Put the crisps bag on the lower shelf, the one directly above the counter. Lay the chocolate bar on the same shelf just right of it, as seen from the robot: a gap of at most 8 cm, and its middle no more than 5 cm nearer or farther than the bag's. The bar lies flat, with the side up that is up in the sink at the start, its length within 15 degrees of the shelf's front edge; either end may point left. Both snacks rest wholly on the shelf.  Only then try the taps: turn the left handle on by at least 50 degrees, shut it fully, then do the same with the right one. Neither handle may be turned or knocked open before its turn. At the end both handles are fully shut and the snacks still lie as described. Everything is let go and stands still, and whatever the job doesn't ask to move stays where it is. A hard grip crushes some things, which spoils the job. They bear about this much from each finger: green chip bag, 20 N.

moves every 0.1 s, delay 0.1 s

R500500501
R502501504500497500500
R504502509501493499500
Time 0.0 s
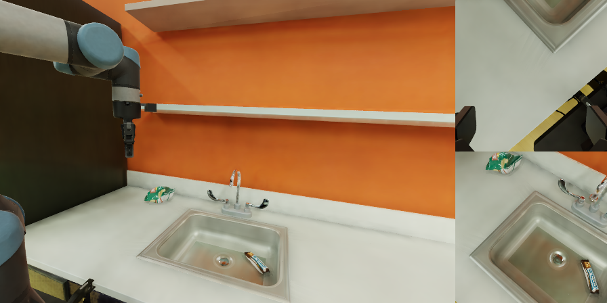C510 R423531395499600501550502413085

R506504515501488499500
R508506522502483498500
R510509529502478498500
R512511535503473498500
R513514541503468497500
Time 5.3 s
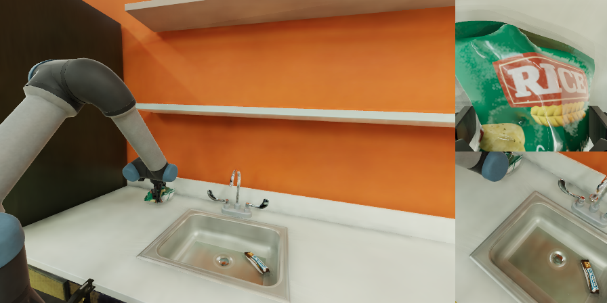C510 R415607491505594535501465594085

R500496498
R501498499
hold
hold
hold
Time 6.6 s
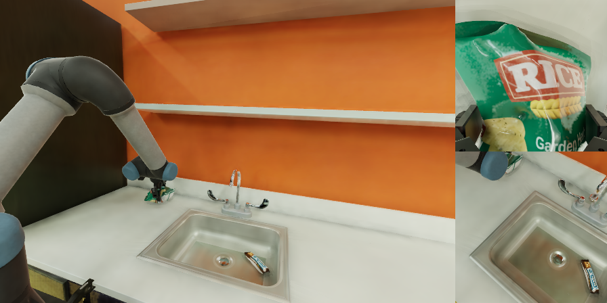C510 R415606490505594535501465594076

R500499500
R500496500
R500491499
R500486500
R500482500
R500478500
R500481501
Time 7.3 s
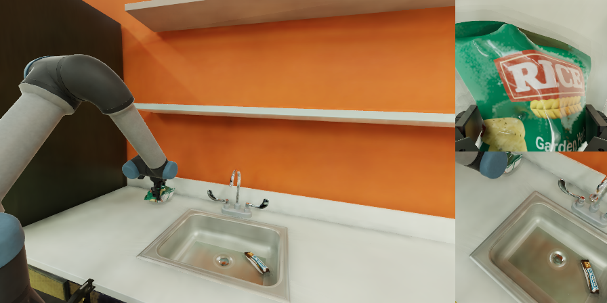C510 R415605490505594534501466594076

R500485501
R500489502
R500492502
R500493502
R500494502
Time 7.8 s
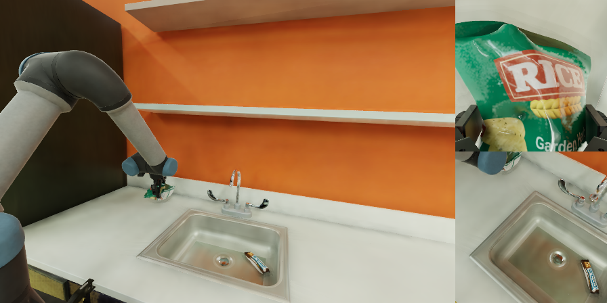C510 R415602490505594534501466594076

R500495502
R500496501
R500498501
hold
hold
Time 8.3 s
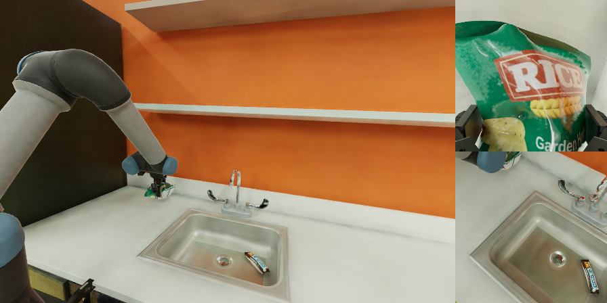C510 R415600490505594535501465594076

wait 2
R499496499
R499481497
R497458494501501499500
R495431489503502499500
R492404481505502498500
R488381470506503498500
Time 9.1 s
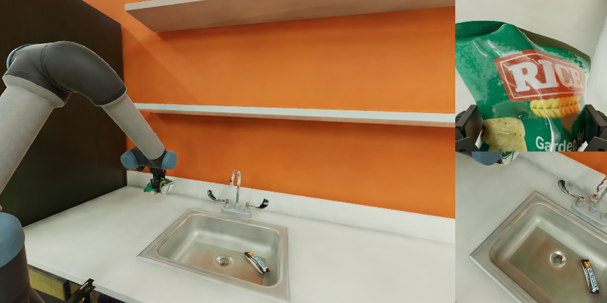C510 R414589489506593536502464593076

R490402473505502498500
R486390462506502498500
R483381450506503498500
R485405457505502498500
R481394442506503498500
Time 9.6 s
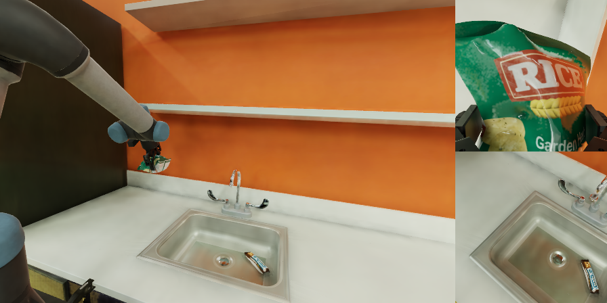C510 R411554479509590542503458591076

R477388429507503498500
R481412440506502498500
R477406426506503498500
R474407415507503498500
R479428430505502498500
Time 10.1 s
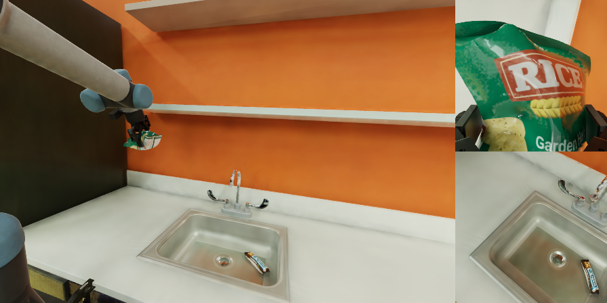C510 R405527462511587547504452588076

R476428420506502498500
R475434415506502498500
R474438411506503499500
R475445412506503499500
R479457423505502499500
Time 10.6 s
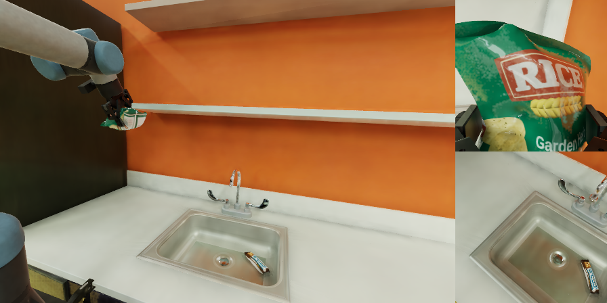C510 R398504438514584553506446584076

R484470441504502499500
R490483461
R494492477
R497497488
R499500494
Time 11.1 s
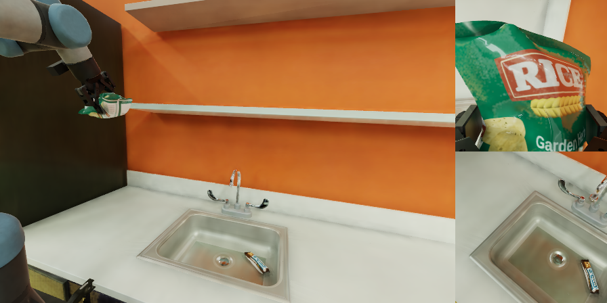C510 R394494421516581556507442581076

R499502497
R500502499
R500502500
R500502501
hold
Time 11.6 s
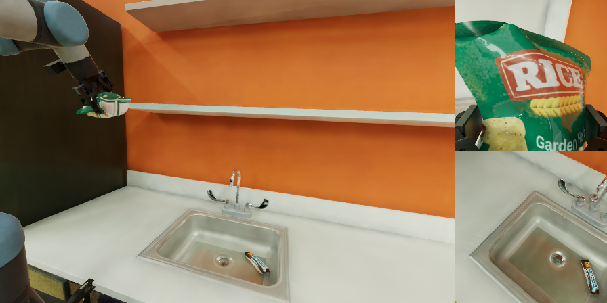C510 R393494420516581556507443582076

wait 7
R502496503
R506489512499500501500
R512478527499501501500
R520467545498502502500
R529457563497503502500
R538451580497504503500
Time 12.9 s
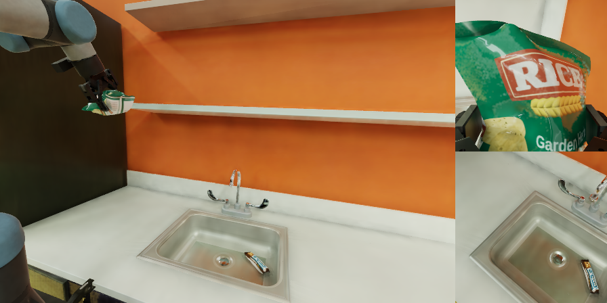C510 R396489428516582555508444582076

R546449594496504503500
R553452604496505503500
R559459610496505504500
R547472586497504503500
R549479585497504503500
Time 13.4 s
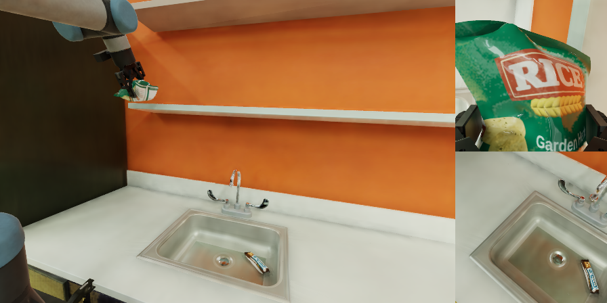C510 R411475457516585551514447584076

R550487583497504503500
R553492583497504503500
R552497579497504503500
R546501568497503503500
R536503551498502502500
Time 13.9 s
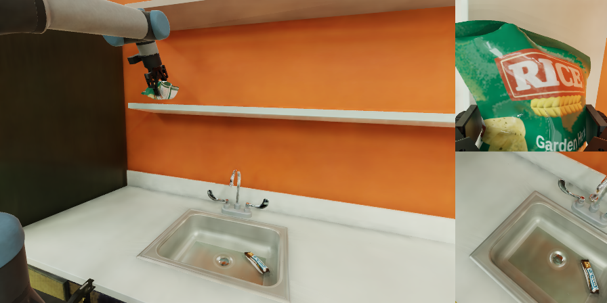C510 R423472479515586548518450585076

R524503533
R515502519
R508501509
R505500504
R503500501
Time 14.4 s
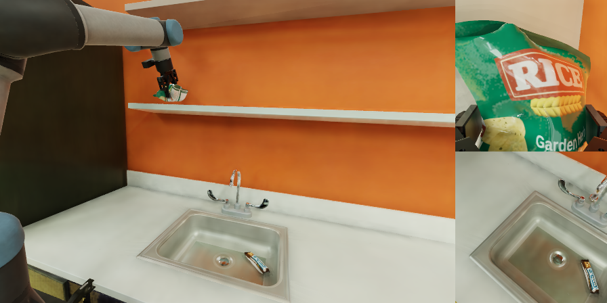C510 R430473489515587546520451585076

hold
hold
hold
hold
hold
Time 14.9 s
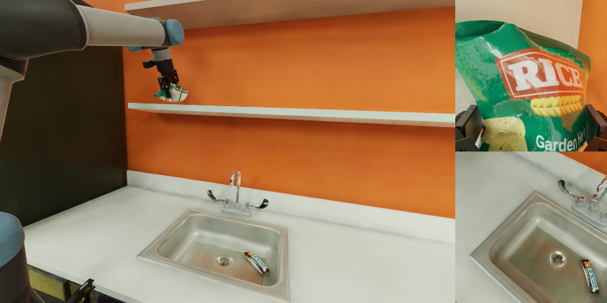C510 R431473489515587546520452585076

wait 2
R499504500496500502500
R499508500492500503500
R499512499488500505500
R499514499485500505500
R499515499485500505500
R499515499485500505500
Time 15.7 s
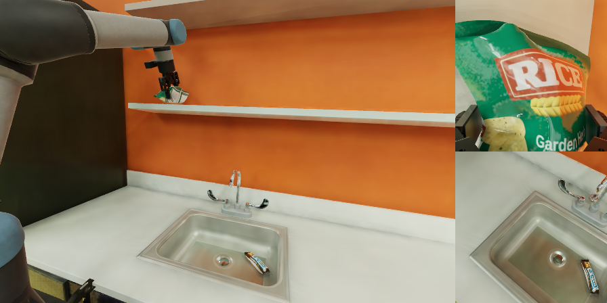C510 R431475489511592537522461590076

R499512499489500504500
R499510500493500502500
R499507500496500501500
R499505500
R499504500499500500509
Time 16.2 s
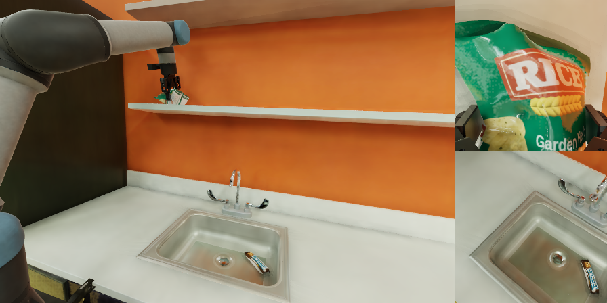C510 R431479489508595529523470593076

R498502500500500500509
R498502500500500500509
R498502500500500500509
R498501500500500500505
hold
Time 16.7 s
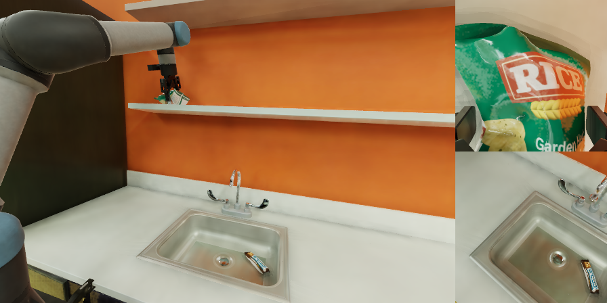C510 R431479489508596528523471593085

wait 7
R501499500
R500494499
R500490497
R499486496
R499484495501500500500
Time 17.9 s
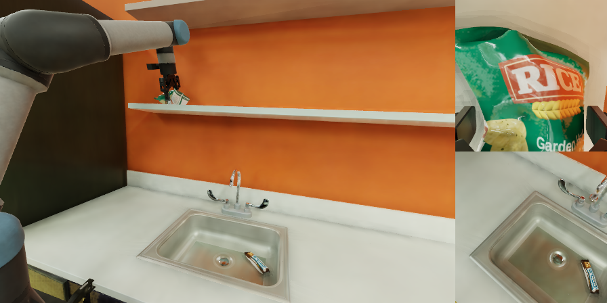C510 R430477488508595529523470593085

R499484494503500499500
R499484493504500499500
R499483491506500498500
R498483490507500498500
R498483489508500497500
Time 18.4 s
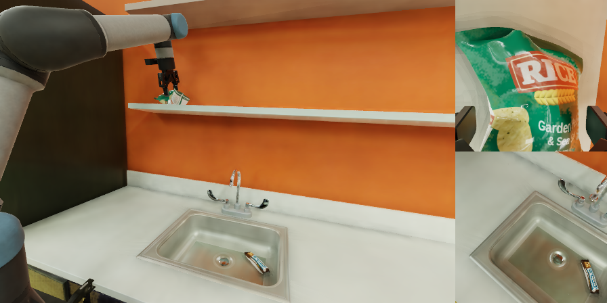C510 R430473487509594532522467592085

R498484489509500497500
R498484489509500497500
R497484489510500497500
R497484489510500497465
R497484489510500497465
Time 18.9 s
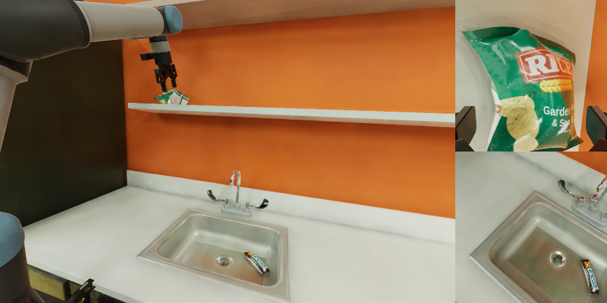C510 R429467483513590541521457588085

R498488492507500498465
R499492494505500499490
R500496497503500499473
R500499499501500500489
hold
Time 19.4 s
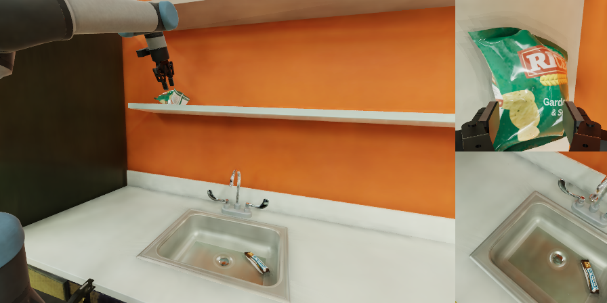C510 R428464481514587546520452585050

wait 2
R506501494500501500500
R520503475498505501500
R539506447497512502500
R557511413495519503500
R569520380493526504500
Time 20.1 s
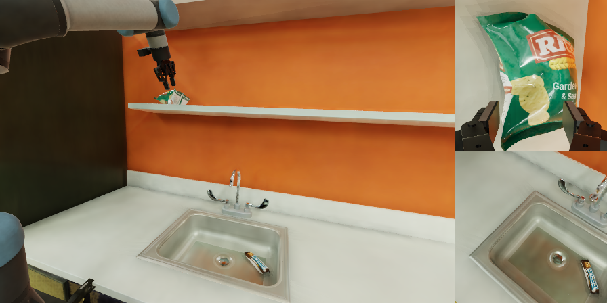C510 R434465473516588544526453584050

R556518397494522504500
R554527377493527505500
R546537362492530506500
R534532388494525505500
R526542374493528506500
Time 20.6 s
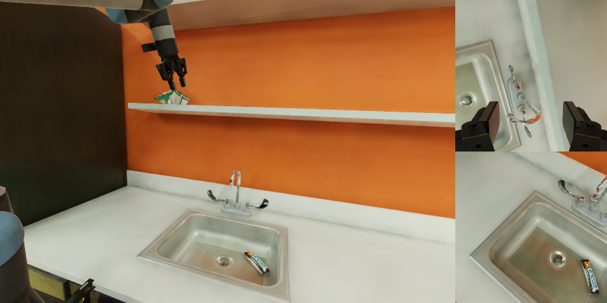C510 R452472437522592533550461577050

R515551370493530507500
R509543397495524505500
R501550395495526506500
R494553404495525506500
R490552413496523506500
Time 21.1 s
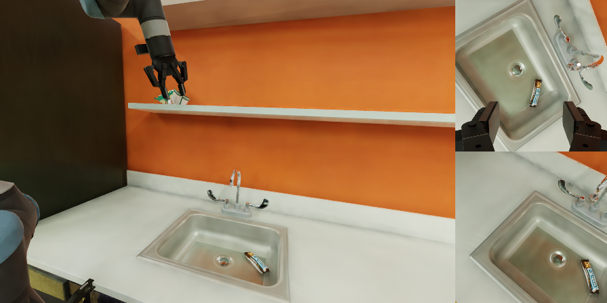C510 R456484406524595522569467564050

R489545430496519505500
R491532453497513503500
R494520472498508502500
R497511485499504501500
R499505493
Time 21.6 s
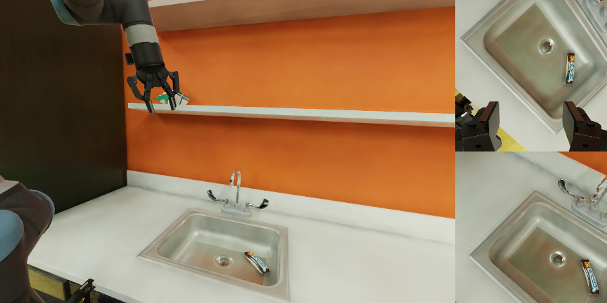C510 R453496387523596515581473551050

R499503496
R500501498
hold
hold
hold
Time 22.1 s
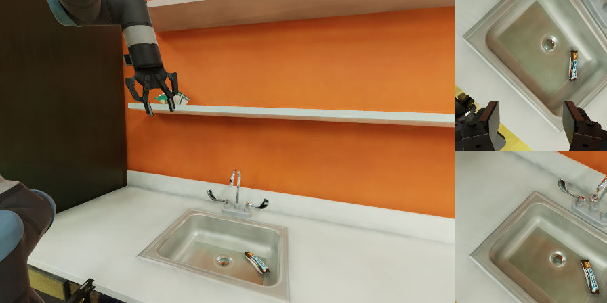C510 R453497386523596514582473551050

hold
R503501502
R513504507499500501500
R528510513498501502500
R546518521497501503500
R565529529496501504500
R583542537495501505500
R598557543494502506500
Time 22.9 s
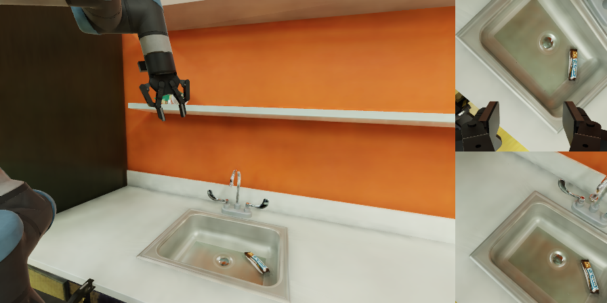C510 R463501390520597512583477551050

R609575547492502507500
R587562537494502505500
R591577537493502506500
R593593537493502506500
R574578529494501505500
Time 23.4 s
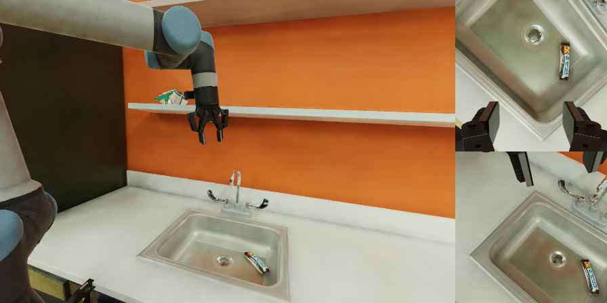C510 R493522403513599504585487551050

R580597531494501506500
R581615530493502507500
R565595524494501505500
R566615523494501506500
R563629520493501506500
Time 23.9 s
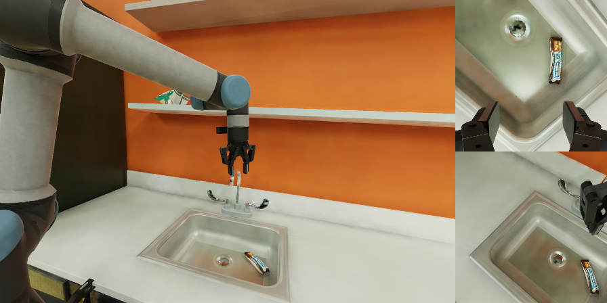C510 R514549412507600498586495551050

R549606515495501505500
R547620513494501506500
R541628510494501506500
R531602507495501504500
R527609505495501505500
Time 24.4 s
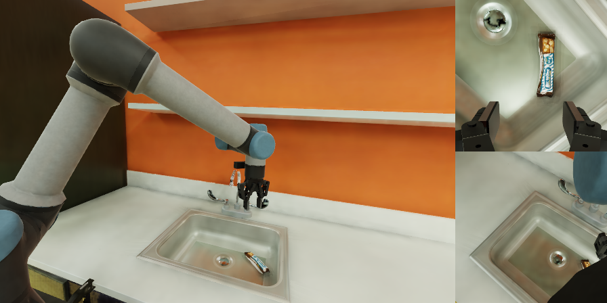C510 R530588417500600491587505550050

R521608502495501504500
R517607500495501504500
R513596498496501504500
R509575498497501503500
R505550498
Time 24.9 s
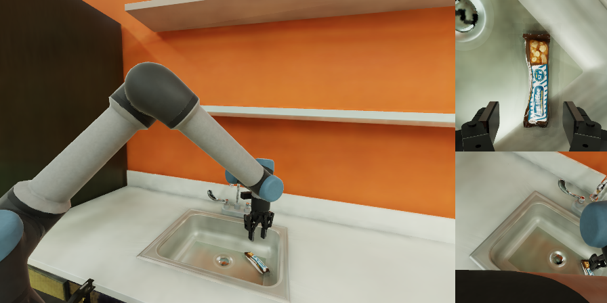C510 R535618417495599486587511549050

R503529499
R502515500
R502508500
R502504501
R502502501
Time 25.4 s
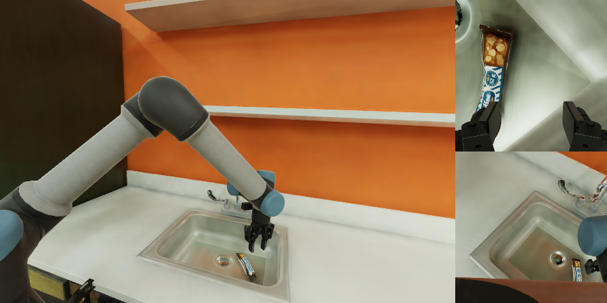C510 R536625416494599485587513548050

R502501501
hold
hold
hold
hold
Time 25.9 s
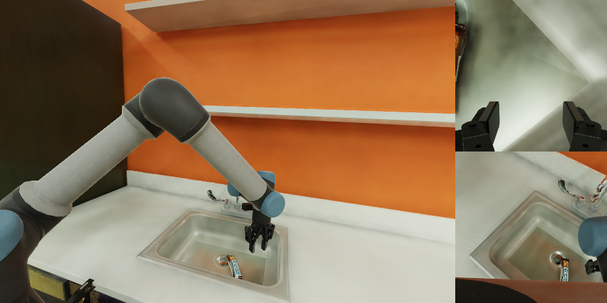C510 R536625417494599485587512548050

hold
R487501493501505503500
R461501478503516509500
R434501465505528516500
R427499463505531518500
R440498470504525515500
R459497481502517510500
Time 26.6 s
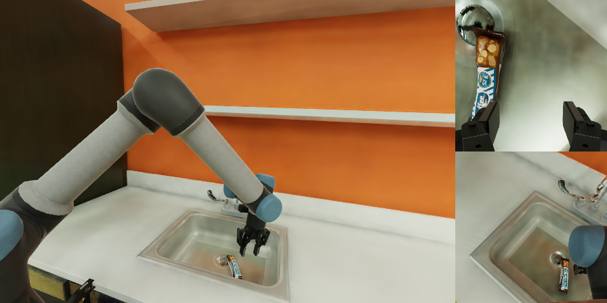C510 R523626409480598491593522530050

R476497490501510506500
R488497495501505503500
R494498498
R497498499
R498498499
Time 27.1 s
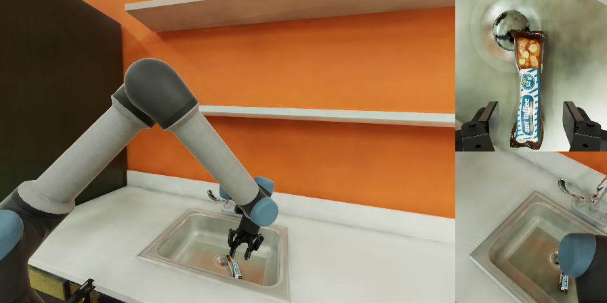C510 R517626406475597494594526522050

hold
hold
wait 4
R500505500
R498508500
R497512500
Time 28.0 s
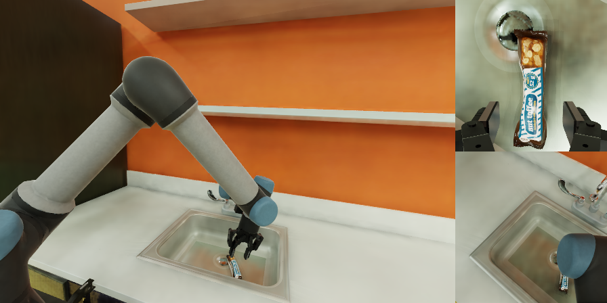C510 R517625406474597495594526522050

R496516499
R495518499
R494519499
R494519499
R494519499
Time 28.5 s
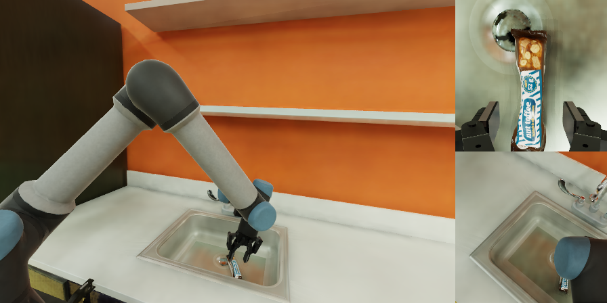C510 R516629406475597495594526522050

R494519499
R493519499
R494518499
R494517500
R494515500
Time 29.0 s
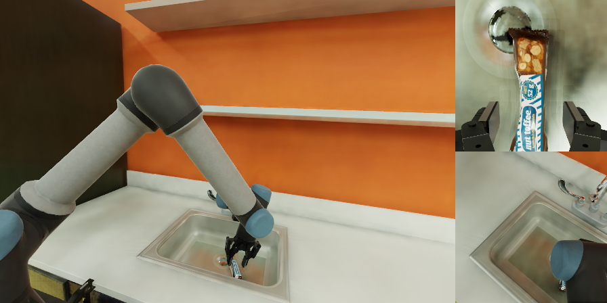C510 R515634406475597495594526522050

R495513500
R496510500499501500460
R496508500499501500460
R497506500499501500460
R497504500
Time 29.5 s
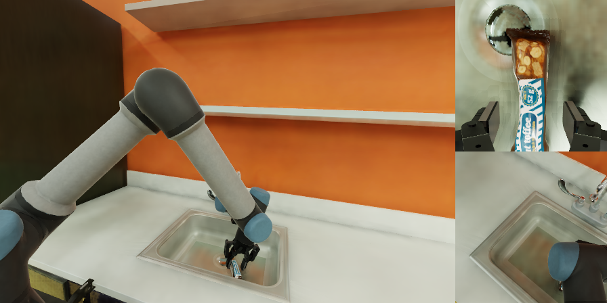C510 R514637405475597495594526522042

R498504500500500501460
R498503500500500501473
R498503500500500501482
R498502500500500501482
R500497501500500500482
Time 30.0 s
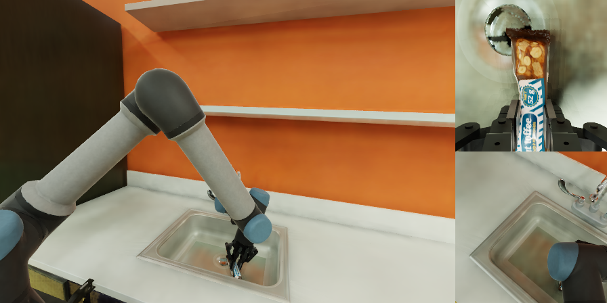C510 R514637405475597494594526521018

R502491501
R503486502
R505481502
R507478502
R508476502
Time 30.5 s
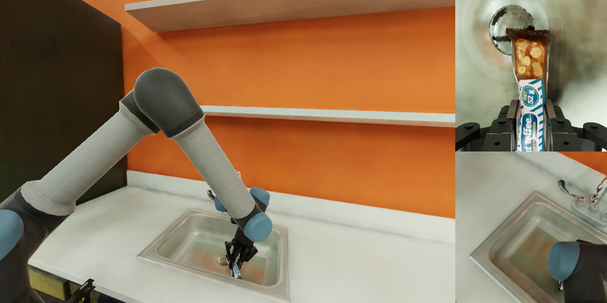C510 R513636405474596494594527521018

R507480502
R506484502
R505489501
R505492501
R504494501
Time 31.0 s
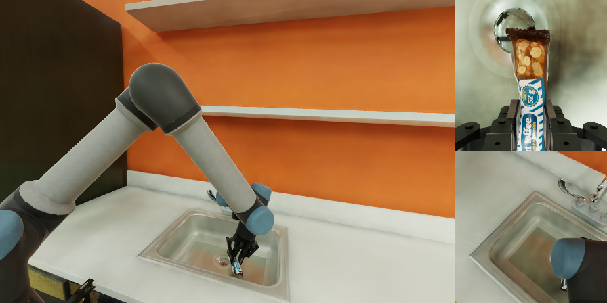C510 R514631406474596494594527521018

R503496500
R502498500
hold
hold
R500502499
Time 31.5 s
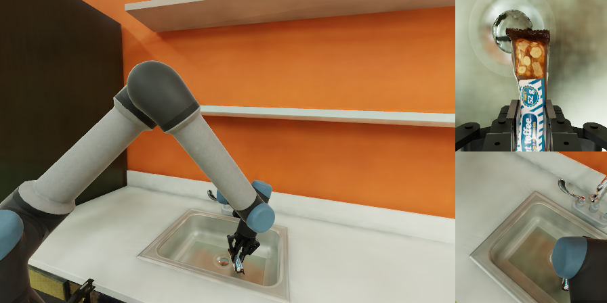C510 R516630406475597495594525521018

R500502499
R500502499
R499502500
R499502500
R499502500
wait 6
R500497501
R501490503500503499490
R503478507501507499490
R505463511501512497490
R507446516502517496490
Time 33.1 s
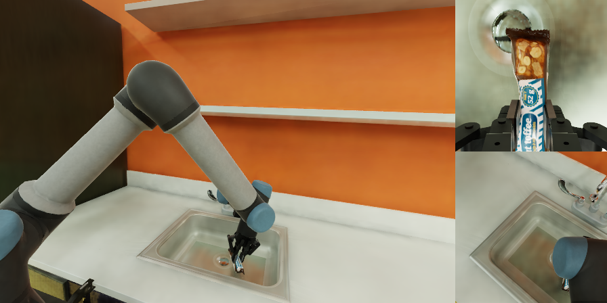C510 R515629406475597495595526519018

R507430519503522495490
R506415523504527495490
R503401525505531495490
R499389526506535495490
R494378526507538495490
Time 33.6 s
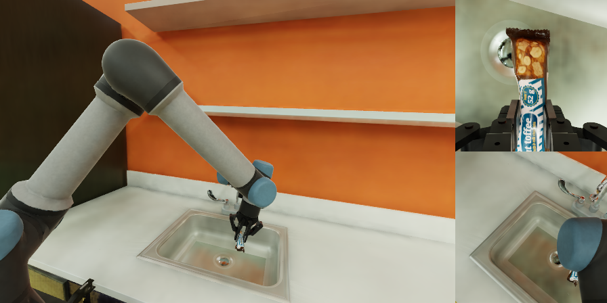C510 R517605413480598504598521494018

R487369525508541496490
R488397519507532497490
R482392517508533498490
R475387516509534499490
R467375515510538501490
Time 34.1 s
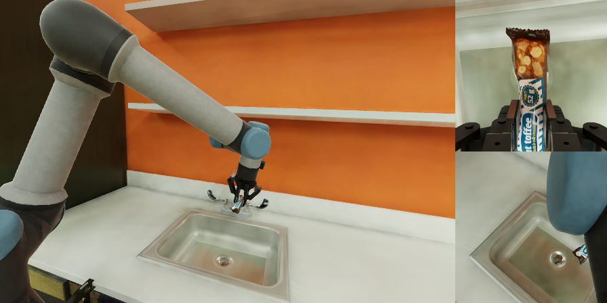C510 R515575418486598516591519462018

R471399511509530501490
R464394509510532502490
R457391507511533503490
R447383505512535505490
R456407504510528504490
